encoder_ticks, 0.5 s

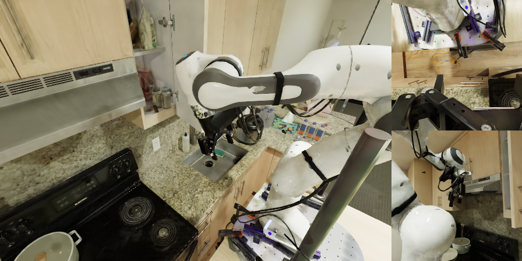R joints 4 -40 21 -135 8 76 26, 218 134 712, -31 -21 -93, 7 97 -24, 87. Camera -44 597 1150, 54 -63 -56, -76 -65 0
2092,1594,2287,514,2137,2915,2346,87

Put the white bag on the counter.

2071,1619,2267,601,2075,2956,2330,87
